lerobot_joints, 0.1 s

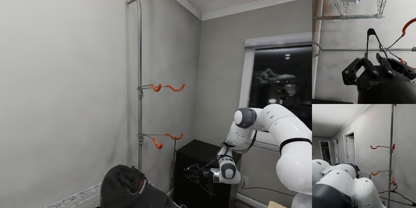R joints -45 61 5 -106 103 102 -76, 602 -186 -108, 84 53 -7, 7 1 100, 39. Camera 69 654 537, 70 -70 -16, -71 -71 2
{"j1.pos": -45.5, "j2.pos": 60.6, "j3.pos": 5.2, "j4.pos": -106.5, "j5.pos": 102.6, "j6.pos": 102.1, "j7.pos": -75.8, "grip.pos": 45}

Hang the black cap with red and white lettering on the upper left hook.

{"j1.pos": -46.9, "j2.pos": 58.4, "j3.pos": 5.1, "j4.pos": -109.1, "j5.pos": 99.9, "j6.pos": 101.3, "j7.pos": -55.3, "grip.pos": 45}
